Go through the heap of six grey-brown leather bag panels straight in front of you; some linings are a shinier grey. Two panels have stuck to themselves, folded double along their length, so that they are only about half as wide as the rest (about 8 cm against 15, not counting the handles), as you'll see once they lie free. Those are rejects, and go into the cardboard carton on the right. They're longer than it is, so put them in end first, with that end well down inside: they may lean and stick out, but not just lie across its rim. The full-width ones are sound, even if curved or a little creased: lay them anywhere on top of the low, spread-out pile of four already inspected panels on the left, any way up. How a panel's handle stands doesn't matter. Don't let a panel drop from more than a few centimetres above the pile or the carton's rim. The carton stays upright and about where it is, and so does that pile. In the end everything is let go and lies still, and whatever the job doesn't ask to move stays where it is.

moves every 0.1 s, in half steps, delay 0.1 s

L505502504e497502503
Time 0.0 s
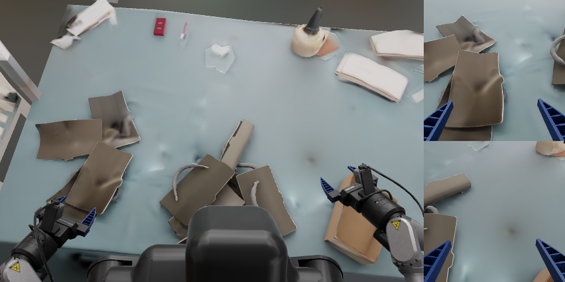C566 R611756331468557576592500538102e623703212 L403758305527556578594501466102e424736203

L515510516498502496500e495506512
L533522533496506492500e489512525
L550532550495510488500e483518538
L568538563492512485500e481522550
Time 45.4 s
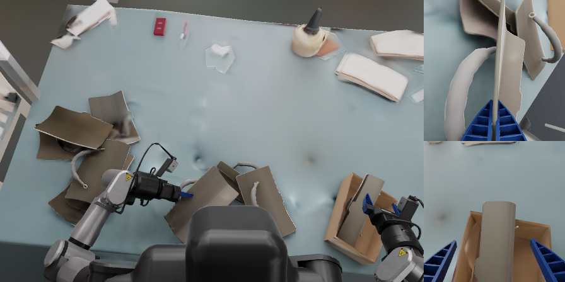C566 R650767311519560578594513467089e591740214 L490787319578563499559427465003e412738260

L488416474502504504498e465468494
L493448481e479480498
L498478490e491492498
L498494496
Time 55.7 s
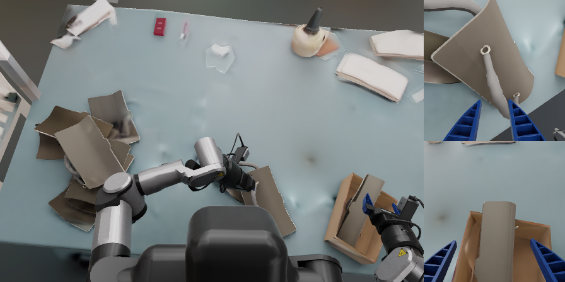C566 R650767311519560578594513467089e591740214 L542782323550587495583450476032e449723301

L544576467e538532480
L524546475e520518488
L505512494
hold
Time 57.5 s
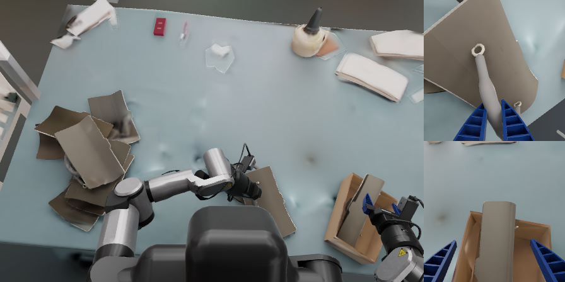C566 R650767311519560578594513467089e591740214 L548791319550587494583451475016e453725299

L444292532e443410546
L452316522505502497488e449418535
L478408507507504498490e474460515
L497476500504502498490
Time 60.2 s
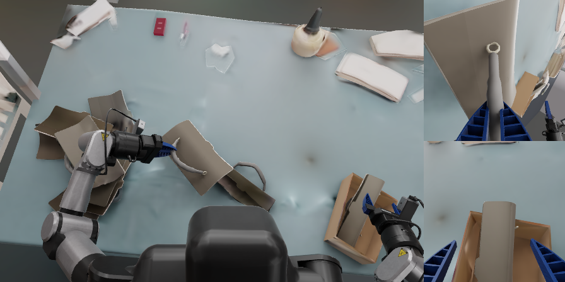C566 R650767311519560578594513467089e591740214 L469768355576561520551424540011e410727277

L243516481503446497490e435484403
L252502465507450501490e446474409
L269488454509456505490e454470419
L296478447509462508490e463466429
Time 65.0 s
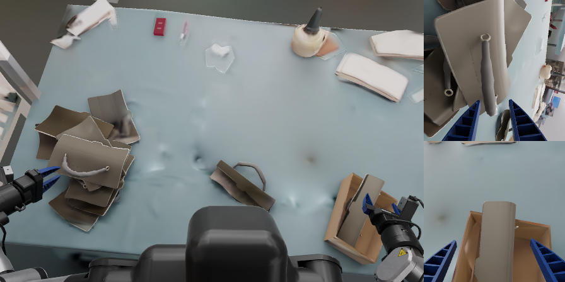C566 R650767311519560578594513467089e591740214 L377766333546559566526419553034e390714243

L497490497e492482494
Le494486498
L498506496
L500504497
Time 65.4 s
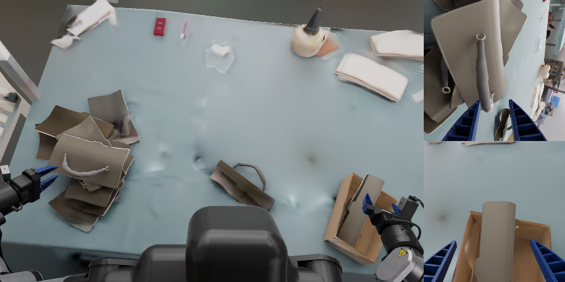C566 R650767311519560578594513467089e591740214 L377763333547558567526419553034e389711242

hold
hold
hold
R487506512500496500500e500502506
R454522545499482502500e506508521
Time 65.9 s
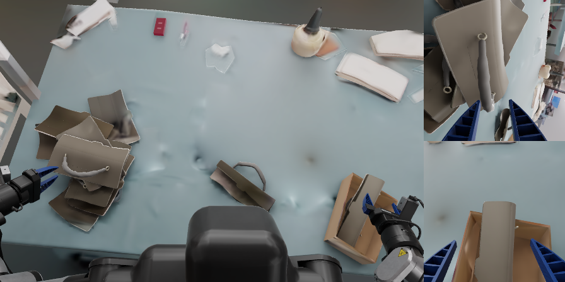C566 R649768312519560578594513468089e591741215 L377764333546559566526419553034e389711241

R406540586499462502500e512512542
R358552615500444503500e516516561
R316556627500430503500e518516575
R286556623500420500500e518514586
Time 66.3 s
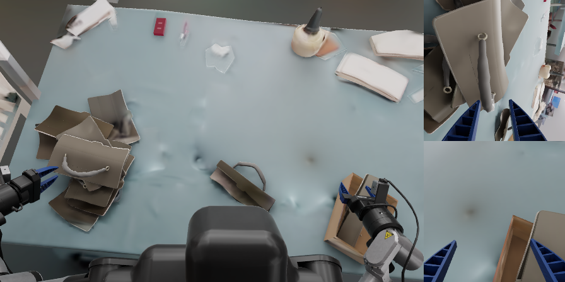C566 R628776329495561579599513497089e593743223 L377764333546559566526419553034e389711241

R272550605502416494500e517510591
R272546577503416490500e513504590
R288542549505418488500e510500587
R316538522503424487500e508496580
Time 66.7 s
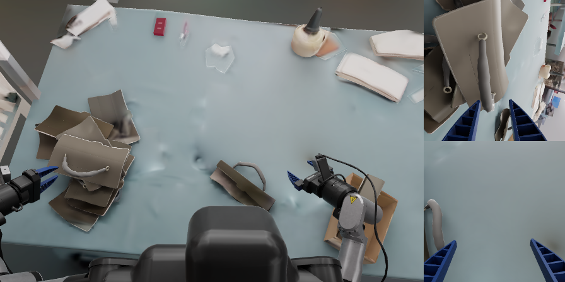C566 R584786347455561565584506553089e596744239 L377764333546559566526419553034e389711241

R354534505503438487500e506494568
R396526496505454488500e503492549
R441516495502472494500e501494530
R479506498500488497500e501496514
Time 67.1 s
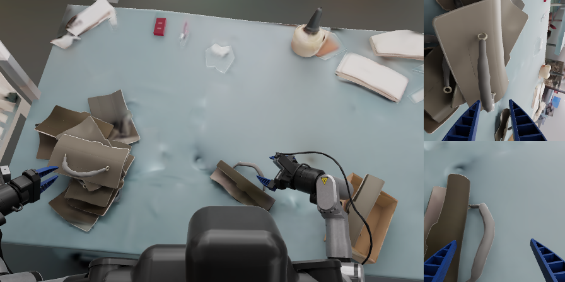C566 R557792348438564545557498582089e597744251 L377764333546559566526419553034e389711241

R497502500
hold
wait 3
R487520512e488504511
R462554533e467510533
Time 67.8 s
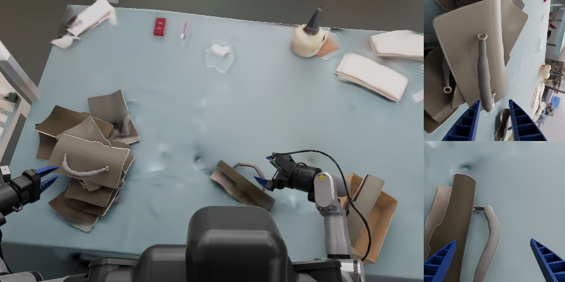C566 R556793349437565543555498584089e596743254 L377764333546559566526419553034e389711241

R449562535e461512537
R467534517e478506520
R490506505
hold
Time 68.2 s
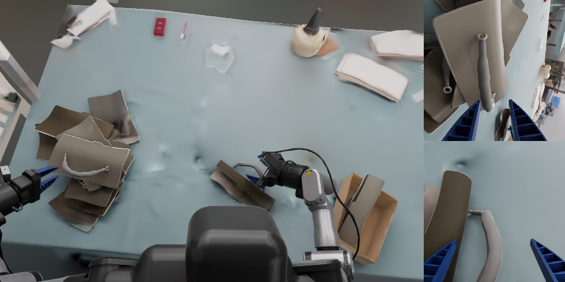C566 R549802353437565543555498584089e591745258 L377764333546559566526419553034e389711241

hold
hold
R499498502502500501460
R499498502502500501460
R499500502500500500460
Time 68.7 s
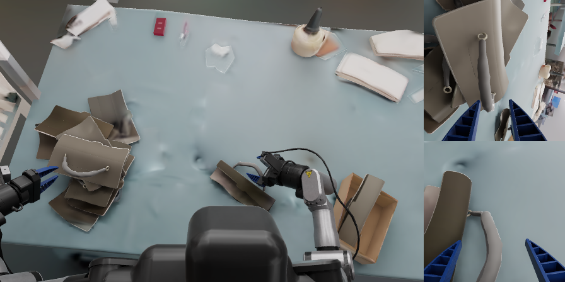C566 R549802353437564543555498584067e591745258 L377764333546559566526419553034e389711241

R500500500500500500460
R500500500500500500460
R500502500500500500470
R500502500500500500484
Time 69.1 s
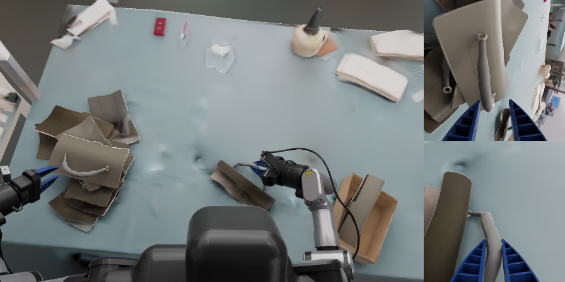C566 R549802354437564543555498584018e591745259 L377764333546559566526419553034e389711241

R500500500500500500484
R500500500500500500484
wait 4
R500484503e504498498
R500446506500500503490e513494500
R501400508e524488502
R502378507e529484503
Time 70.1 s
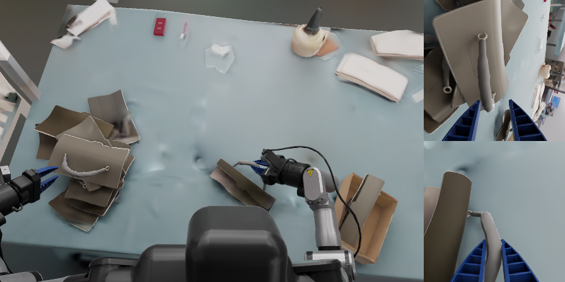C566 R549795354436564542555500583017e593744259 L377764333546559566526419553034e389711241

R500386500505498497490e527484505
R500424497e519488503
R501466498e509494502
R501490498
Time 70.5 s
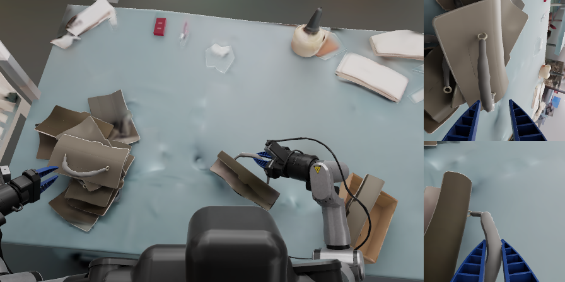C566 R549778354436564543555498584017e597742259 L377764333546559566526419553034e389711241

R500496500
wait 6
R502498501e501500498
R504496501502502501490e504500493
R507494504506506505490e507500482
R515492504512508508490e510502469
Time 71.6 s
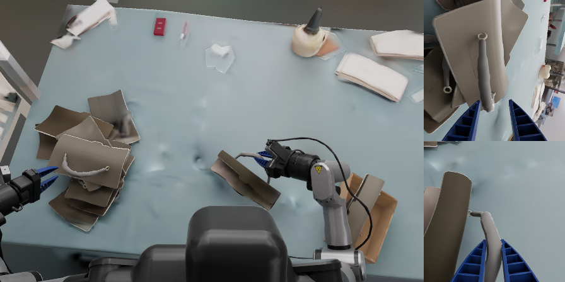C566 R549776354436563545555497583017e598741258 L377764333546559566526419553034e389711241

R523490504515510507490e514500459
R531486503516514509490e517498452
R537482503518518510490e518496445
R547480500518520510490e519494437
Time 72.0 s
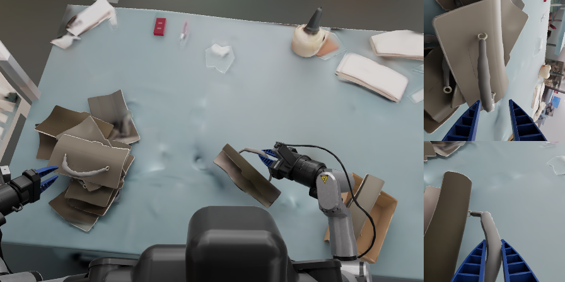C566 R554773355437553557563492578017e601741250 L377764333546559566526419553034e389711241

R558476497521522510490e520490433
R569472496522526508490e521484426
R580472489522530508490e519480422
R590468484522532505490e518474421
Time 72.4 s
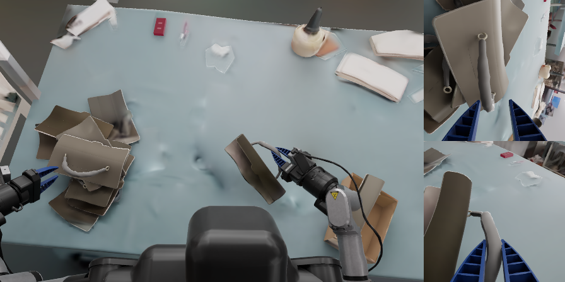C566 R568765356446535577577485562017e605738235 L377764333546559566526419553034e389711241

R602468479520536504490e517468418
R610464472520538501490e516460419
R619468465517542499490e513454419
R624470456514544496490e511450422
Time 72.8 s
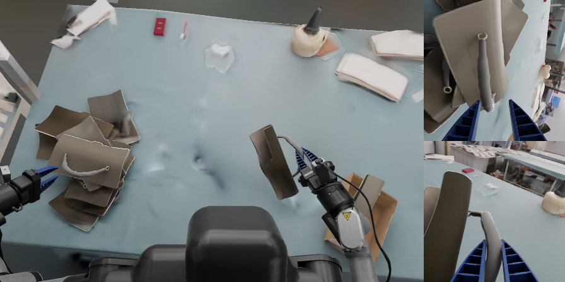C566 R587758352466523591590479539017e608732221 L377764333546559566526419553034e389711241

R626470447510544495490e510444427
R631472438508544494490e509440431
R631474432506544490490e506438437
R630484424501546490490e504434443
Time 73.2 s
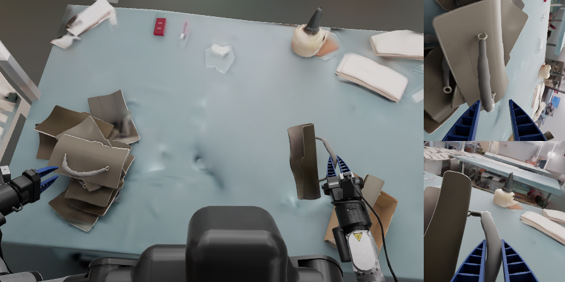C566 R613751342497515599596474507017e609721207 L377764333546559566526419553034e389711241

R621484416499544489490e503432450
R615486411496544489490e499434455
R606488409492542488490e498436462
R595490410490538487490e499440467
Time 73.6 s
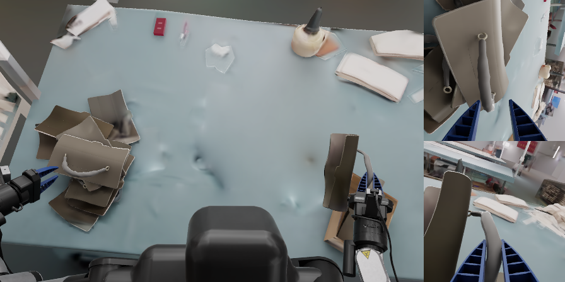C566 R638747325530515594591467476017e610708197 L377764333546559566526419553034e389711241

R585490412489536488490e498442475
R575492414489532488490e497448479
R560492423491528489490e497454485
R551494431491524492490e498460487
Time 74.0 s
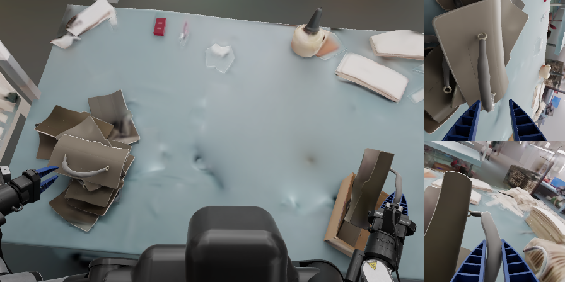C566 R655745308553517583580458457017e609698192 L377764333546559566526419553034e389711241

R537494444491518492490e498468490
R528494458492514494490e498478493
R515498476495508496490e500488497
R508498491e500494500
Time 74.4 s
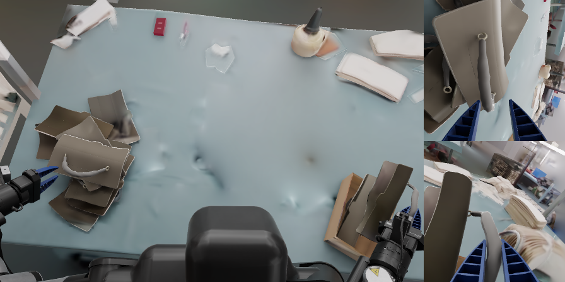C566 R662744298564519575572452450017e609692191 L377764333546559566526419553034e389711241

hold
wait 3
R504530498
R507560498
R505558497
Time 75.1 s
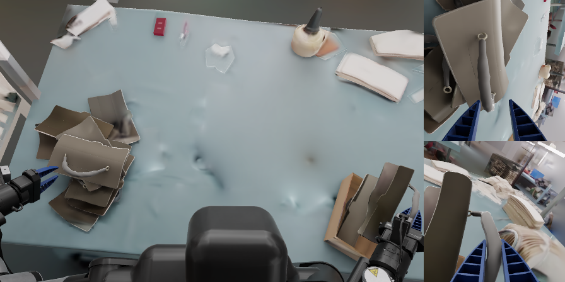C566 R663747298564518574571451450017e609694191 L377764333546559566526419553034e389711241

R504554498
R506554500
R504558498
R503532500
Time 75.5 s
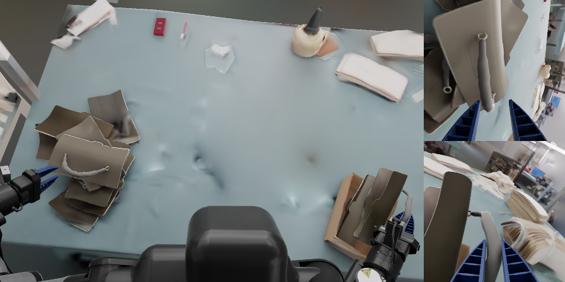C566 R664758297564518574571451450017e607703192 L377764333546559566526419553034e389711241

R500528500
R502528501
R501532498
R500526500
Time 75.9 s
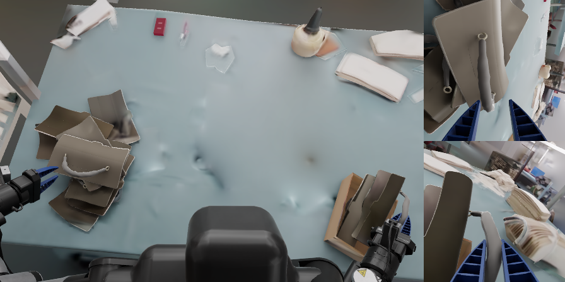C566 R665763297565518574571451450017e606707194 L377764333546559566526419553034e389711241

R497522500
R497520500
R497520500
R498518499
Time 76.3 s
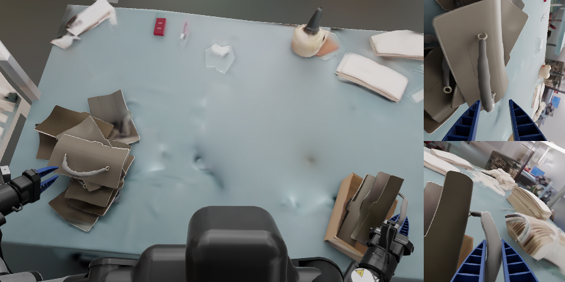C566 R665766297565518574571451450017e606710194 L377764333546559566526419553034e389711241

R498518499
R496520499
R496518499
R496514499
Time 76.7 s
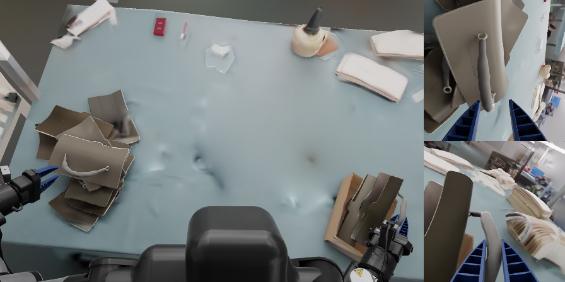C566 R666767297565517574571451449017e606711195 L377764333546559566526419553034e389711241

R496512499
R494512498
R494512498
R496510499
R496510499
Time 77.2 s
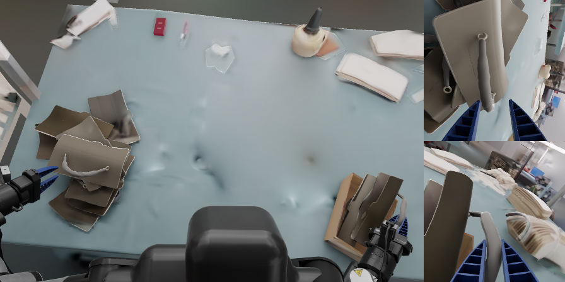C566 R666768297565517574571451449017e606712195 L377764333546559566526419553034e389711241

R496510499
R496510499
R496510499
R496508499
R494508500
R494508500
R494508500
R496508499
R496508499
R494508500
R494508500
R494508500
R494506500
R494506500499500502524
R494506500499500502524
R497504500502500501519
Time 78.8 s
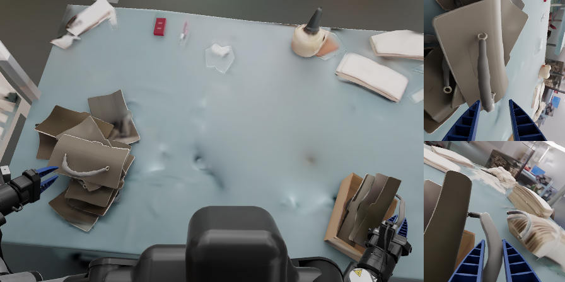C566 R665769297565519574571451450028e606712195 L377764333546559566526419553034e389711241

R503494503
R503496500
R503496500
hold
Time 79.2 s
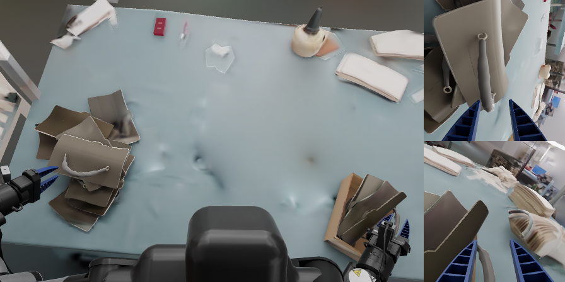C566 R665770297565519574572451450039e605712195 L377764333546559566526419553034e389711241

hold
hold
R486490483
R472482468
R471482463
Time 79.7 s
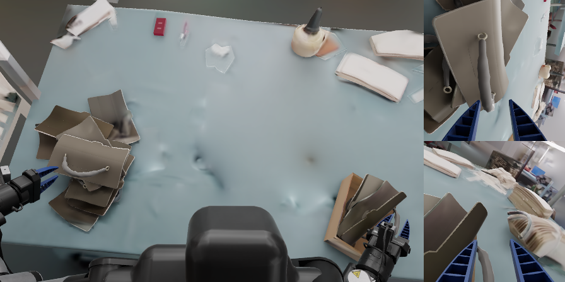C566 R663768295565518574571451449039e604711194 L377764333546559566526419553034e389711241

R481490476
R486468480
R484442481
R490456487
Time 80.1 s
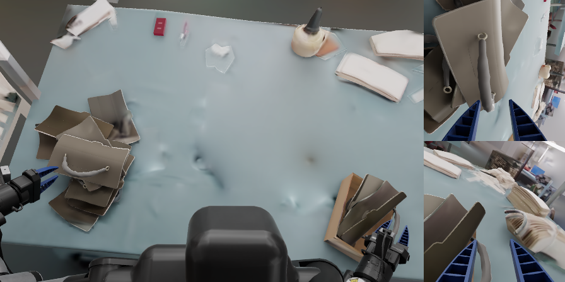C566 R659762290565518574571452449039e602706189 L377764333546559566526419553034e389711241

R497486495
hold
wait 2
R500502500497498500500e504496501
R503506505494494500500e509490502
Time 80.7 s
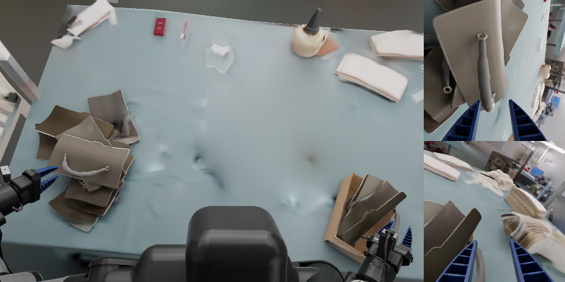C566 R658759289565518574571451450039e602701187 L377764333546559566526419553034e389711241

R507512511490490502500e516482506
R512518513485484503500e523474509
R517520514479480503500e529466512
R520522514475478505500e533460517
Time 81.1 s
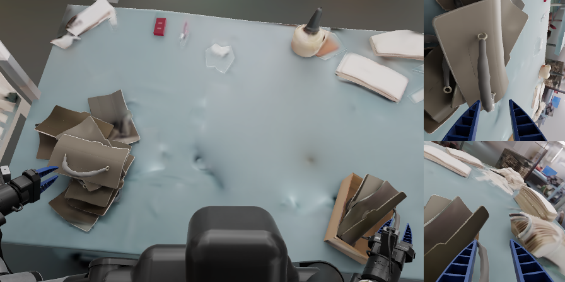C566 R659761292557526578577450460039e605697189 L377764333546559566526419553034e389711241

R520522514474476506500e539454522
R520522514469474508500e541450529
R519522511467474508500e541448535
R517516511467474508500e540448539
